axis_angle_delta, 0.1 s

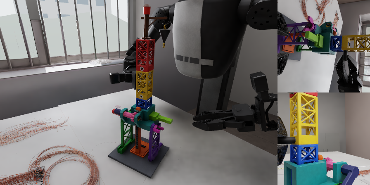R 326 -2 251, 37 93 0, 1 -1 -100, 13. L 261 176 178, 52 -80 -31, -84 -54 0, 30. Camera 712 435 479, -57 -73 -38, -79 61 1

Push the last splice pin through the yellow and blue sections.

right position: -0.1 0.0 -0.1; rotation: -0.53 0.84 -0.06 0.1; gripper: 2.6
left position: 0.0 0.0 0.0; gripper: 3.0
